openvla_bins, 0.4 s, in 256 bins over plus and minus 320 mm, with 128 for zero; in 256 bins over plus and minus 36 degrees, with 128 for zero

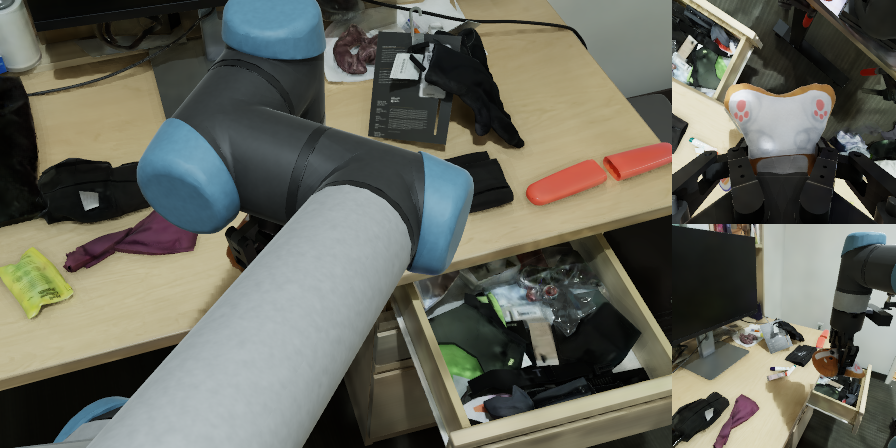R -45 32 815, 0 64 77, -69 56 -46, 56. Camera 851, 0 -63 -78

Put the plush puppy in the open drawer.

149 126 142 128 144 148 47
